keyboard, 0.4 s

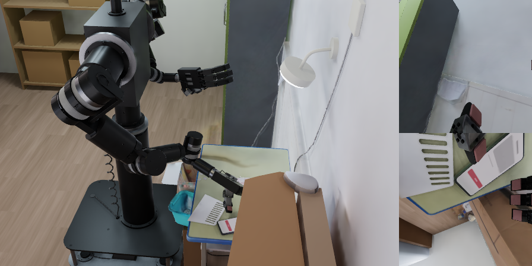R 136 1288 1280, 58 81 -7, 8 -14 -99, 94, tips -33 87 165, 14 187 209, 9 213 185, 12 233 155. L 73 1073 2096, 78 61 -10, -61 79 5, 122, tips -34 -91 164, 69 -223 214, 64 -250 188, 61 -267 155. Camera 1334, 0 56 83, 100 0 0

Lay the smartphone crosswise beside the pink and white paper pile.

R> f4 s1 index -1 -1 0
